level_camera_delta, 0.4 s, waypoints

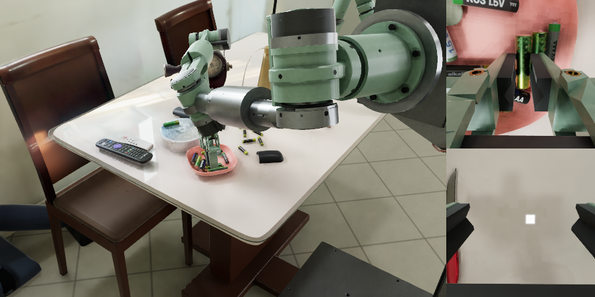R 319 660 1484, -22 96 15, 59 1 80, 75. L -28 751 1058, 14 93 -35, 34 -37 -86, 12. Camera 777, 0 55 83, 100 0 0

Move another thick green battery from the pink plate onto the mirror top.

R500500500500500500500 L493477518501500500496
